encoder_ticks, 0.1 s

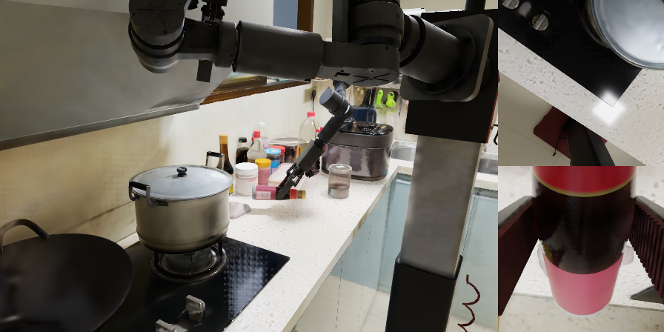R joints 5 92 -27 -81 44 46 -71, 428 31 39, 47 35 -81, -55 84 5, 49. L joints 13 19 -92 -112 -120 143 -122, 290 546 481, 24 1 -97, 65 -74 15, 86. Camera -176 1043 529, 56 -77 -31, -81 -59 0
2102,3095,1737,1123,2554,2568,1245,49,2201,2263,996,769,686,3679,663,86

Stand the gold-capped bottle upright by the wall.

2091,3097,1762,1139,2535,2564,1304,7,2201,2263,996,769,686,3679,663,86
